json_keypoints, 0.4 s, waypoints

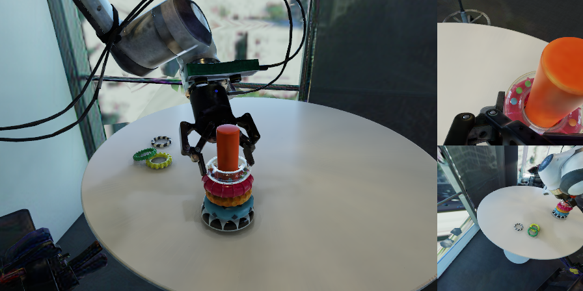R 507 -85 111, -26 -72 -64, -94 34 1, 88. Camera 205 -433 414, 55 68 -48, 78 -63 0
{"arm": {"points": [538.7, 1.5, 187.9, 558.1, -103.1, 110.5, 456.4, -66.8, 111.3]}}

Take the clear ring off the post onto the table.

{"arm": {"points": [537.2, 1.4, 203.1, 538.1, -96.3, 125.6, 474.0, -73.5, 125.8]}}
